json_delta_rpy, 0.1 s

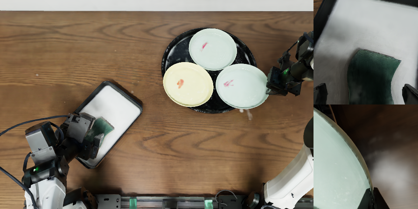R 371 -346 56, -3 14 -99, -35 -93 -12, 3. L 222 251 77, 61 -28 -74, -41 -91 0, 76. Camera 64 36 789, 33 1 -94, 1 -100 -1

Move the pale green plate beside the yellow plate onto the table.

{"right": {"grip": 0.00}, "left": {"position": {"x": 0.6, "y": 0.0, "z": -6.1}, "rotation": {"roll": -0.1, "pitch": -0.1, "yaw": 0.1}, "grip": 0.83}}
